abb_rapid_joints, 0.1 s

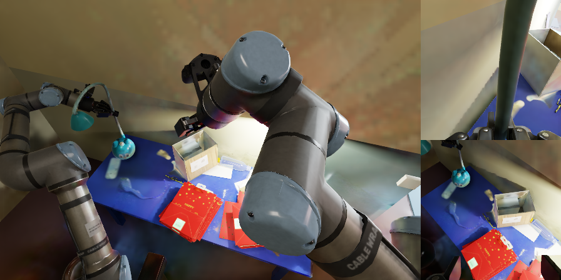R joints -14 -109 -33 -101 70 33, 381 98 647, 45 33 -83, 60 -80 0, 87. L joints -53 -139 -40 -117 38 113, 790 639 272, 26 -79 -56, -92 -38 12, 14. Camera -20 13 1039, 67 11 -73, 16 -99 0
T_ROB_R: MoveAbsJ [-14.3,-108.6,-33.2,-100.5,69.6,33.2], vmax, fine, tool0;
T_ROB_R: g_MoveTo 86.8;
T_ROB_L: MoveAbsJ [-52.8,-138.9,-40.1,-116.7,38.4,112.8], vmax, fine, tool0;
T_ROB_L: g_MoveTo 14.4;

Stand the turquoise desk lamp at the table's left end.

T_ROB_R: g_MoveTo 87.1;
T_ROB_L: MoveAbsJ [-52.8,-139.2,-39.9,-116.8,38.5,112.8], vmax, fine, tool0;
T_ROB_L: g_MoveTo 0.1;
